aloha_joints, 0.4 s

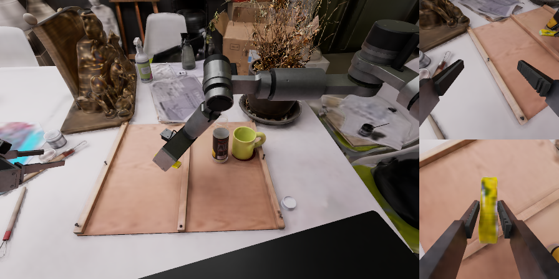R joints 2 88 0 -80 73 63 36, 543 10 109, 37 39 -84, 71 -70 -1, 24. L joints -38 18 39 -133 -74 33 -29, 552 298 184, 58 -51 -63, -66 -75 0, 75. Torso joints 460. Base. Head -15 45. Camera 139 -17 573, 68 -17 -71, -25 -97 0
[-0.664, 0.309, 0.686, -2.324, -1.292, 0.573, -0.505, 0.81, 0.030, 1.528, 0.005, -1.397, 1.277, 1.104, 0.636, 0.26, 0.460, 0.000, 0.000, 0.000, -0.263, 0.785]

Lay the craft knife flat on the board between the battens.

[-0.664, 0.309, 0.686, -2.324, -1.292, 0.573, -0.505, 0.82, -0.111, 1.766, 0.006, -0.990, 1.213, 1.016, 0.489, 0.09, 0.460, 0.000, 0.000, 0.001, -0.263, 0.785]
